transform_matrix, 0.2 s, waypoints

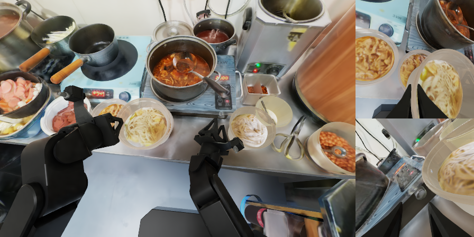R 520 -53 69, 94 -31 -15, -33 -70 -63, 37. L 454 235 187, 67 -18 -72, 14 -92 36, 8. Camera 303 49 552, 43 7 -90, 9 -100 -4
right matrix: -0.086 -0.333 0.939 0.520 -0.645 -0.699 -0.308 -0.053 0.759 -0.632 -0.155 0.069; gripper: 0.037
left matrix: 0.728 0.144 0.670 0.454 0.344 -0.922 -0.175 0.235 0.593 0.358 -0.721 0.187; gripper: 0.008

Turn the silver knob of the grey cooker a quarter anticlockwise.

right matrix: -0.079 -0.352 0.933 0.524 -0.637 -0.702 -0.319 -0.057 0.767 -0.619 -0.169 0.058; gripper: 0.036
left matrix: 0.718 0.155 0.678 0.454 0.358 -0.918 -0.169 0.237 0.597 0.364 -0.715 0.188; gripper: 0.000
